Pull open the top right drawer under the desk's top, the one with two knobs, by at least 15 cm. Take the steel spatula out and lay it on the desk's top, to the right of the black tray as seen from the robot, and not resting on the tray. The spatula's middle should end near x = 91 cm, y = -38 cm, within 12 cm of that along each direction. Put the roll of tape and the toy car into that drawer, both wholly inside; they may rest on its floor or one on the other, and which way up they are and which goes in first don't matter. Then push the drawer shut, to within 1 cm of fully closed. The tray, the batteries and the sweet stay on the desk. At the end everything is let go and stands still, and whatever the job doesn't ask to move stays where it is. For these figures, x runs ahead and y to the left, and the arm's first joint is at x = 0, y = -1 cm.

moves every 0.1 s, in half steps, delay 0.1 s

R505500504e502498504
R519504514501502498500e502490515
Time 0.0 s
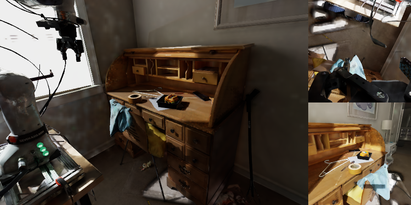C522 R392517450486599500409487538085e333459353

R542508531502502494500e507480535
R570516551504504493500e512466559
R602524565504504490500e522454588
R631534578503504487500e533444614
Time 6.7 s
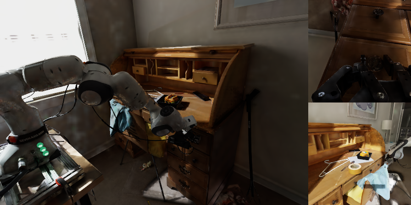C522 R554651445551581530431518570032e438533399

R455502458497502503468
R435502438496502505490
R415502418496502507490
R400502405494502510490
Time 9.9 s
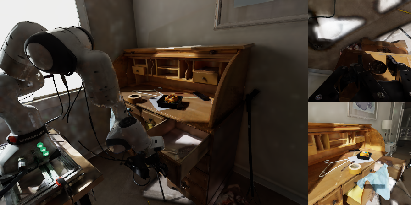C522 R498651389535593511433517572043e431497373

R472342483
R468342491500502516500
R458358508501508533500
R457386531502514544500
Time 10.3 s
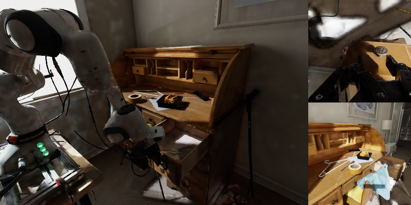C522 R499636386532594510433515572043e424484374

R462408546500516548500
R472408563499516541500
R482402572498516536500
R496394584497514519500
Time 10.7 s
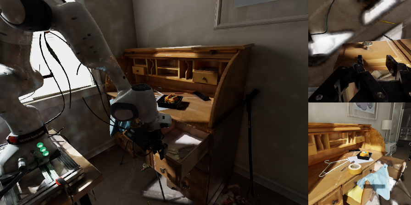C522 R495624390513599509437501577043e416472382

R502386592496510505500
R504380596494510500500
R498376597495510503500
R494386583493508505500
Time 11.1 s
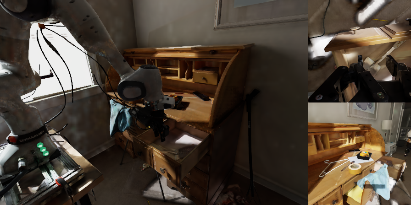C522 R498607405507600506444499583043e409464392

R495398567495506506500
R490434539496502505500
R488464516
R486488501
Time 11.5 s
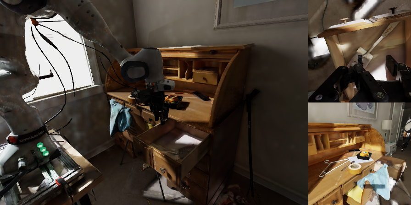C522 R500593416505600504447500585043e402459396

R486500495
R486500498
R486500504
R488500505
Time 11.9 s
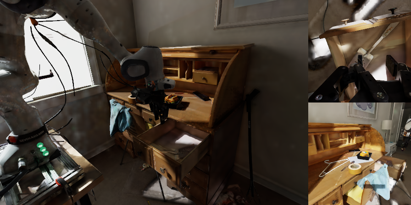C522 R500593415504600503448500585043e402459396

R488500505
R490498505
R492498503
R494496500
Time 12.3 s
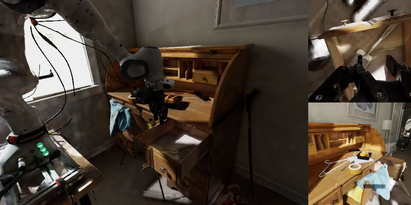C522 R498593415504600503447500585043e402459396

R497494497
R500494497
R500496497
R503500497
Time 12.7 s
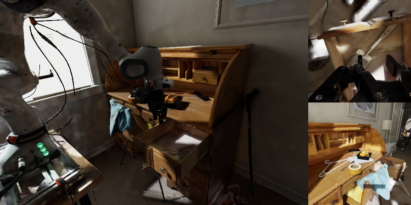C522 R498592416504600503446500584043e401458396

hold
R503502497
R503502500
R503502500
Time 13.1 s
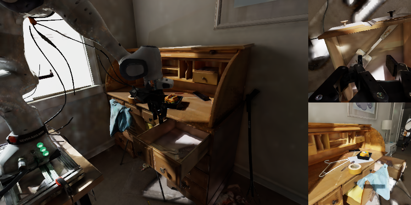C522 R498592415504600503446500584043e401458396

hold
R503502503
R503502503
hold
R503508505501504498500e506504502
R508526515501512498500e519514509
R512554532503524500500e538528517
R515590550504538501500e562546530
R517622568504550501500e580566546
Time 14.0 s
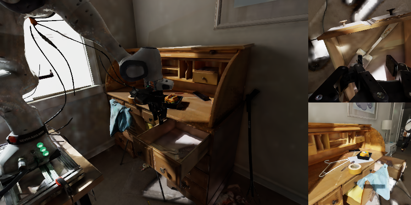C522 R498595417504600503451499587043e403460397

R521648577503560503500e593584560
R522664578502566501500e597600574
R522672572499568502500e594612584
R518670564496568499500e582616588
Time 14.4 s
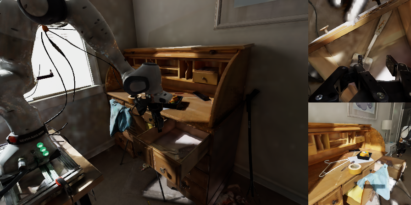C522 R497613427504600504476497597043e412468403

R515660553494562498500e570614587
R513642543494556495500e554606581
R513616530494546495500e539590571
R514582517494534495500e524568555
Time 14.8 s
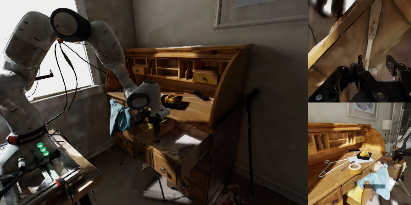C522 R496635435505600502504498600043e422482412

R518546507495522496500e512544537
R520522501495514496500
R518508500497508497500
R516504500497506497500
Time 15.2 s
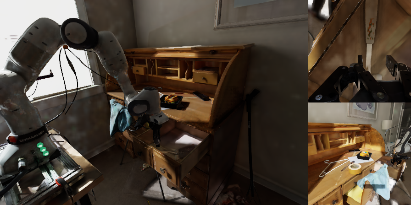C522 R496643436506600500514499599043e424488417

R513504501497506497500
R510506501496506499500
R507506501
R503508503
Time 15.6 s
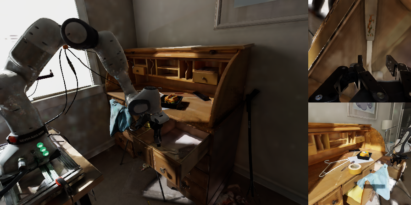C522 R497642436507600500515499599043e424488417

R500508503
R500504500
hold
R498498496
